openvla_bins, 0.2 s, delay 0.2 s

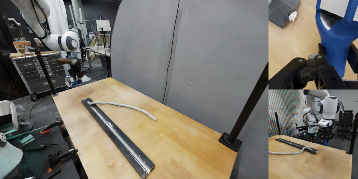R -448 -66 864, -3 95 30, -96 -10 24, 33. Camera 486, -2 -88 -47

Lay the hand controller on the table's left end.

141 126 147 134 141 135 0
